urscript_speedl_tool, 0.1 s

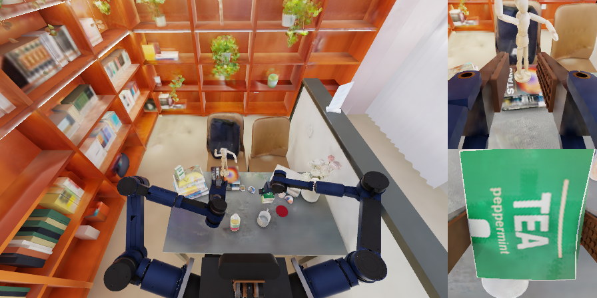R 279 1100 547, -1 99 14, 100 1 5, 72. L -34 873 538, 7 45 89, 100 0 -7, 25. Camera 1256, -1 75 66, 100 2 0

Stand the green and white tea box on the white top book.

speedl(in_tool([0.027, 0.013, 0.008, -0.06, -0.04, -0.01]), a=5) # right
rq_move(29) # right
speedl(in_tool([0.000, 0.000, 0.000, 0.00, 0.00, 0.00]), a=5) # left
rq_move(172) # left
